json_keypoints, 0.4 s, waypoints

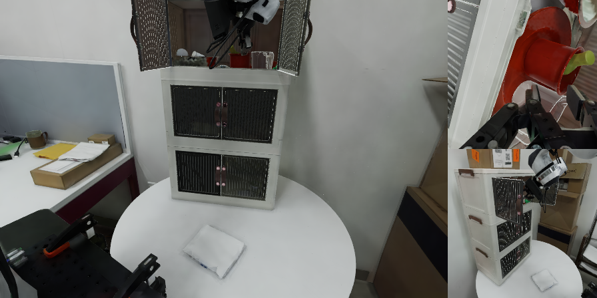R 759 -4 646, 72 34 -61, 40 51 76, 36. Camera 24 -371 624, 79 47 -40, 51 -86 2
{"arm": {"points": [673.0, -44.7, 719.2, 748.1, -18.5, 625.0, 770.5, 10.1, 667.5]}}

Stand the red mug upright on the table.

{"arm": {"points": [730.9, -30.0, 699.9, 807.6, -1.0, 608.0, 827.3, 29.3, 651.1]}}
